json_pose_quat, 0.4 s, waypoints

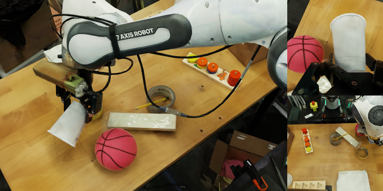R 567 301 118, -25 34 -91, 91 40 -10, 70. Camera 95 401 876, 46 -32 -83, -57 -82 0
{"arm": {"position": [0.567, 0.301, 0.118], "rotation": [0.204, -0.541, -0.813, -0.073], "gripper": 0.070}}

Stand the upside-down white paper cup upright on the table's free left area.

{"arm": {"position": [0.561, 0.367, 0.083], "rotation": [0.309, -0.481, -0.803, -0.167], "gripper": 0.069}}
